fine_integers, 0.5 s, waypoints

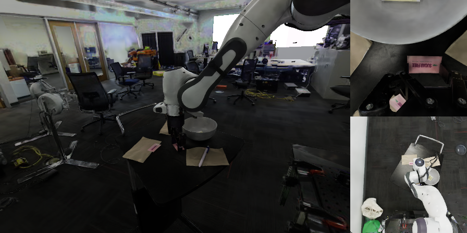R 667 -33 8, 0 -1 -100, -77 64 0, 62. Camera 378 542 455, 41 -81 -42, -90 -43 -4
66715,-3286,792,13398,-28358,110,6152

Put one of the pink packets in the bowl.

66037,-4241,9935,13458,-28364,43,2063
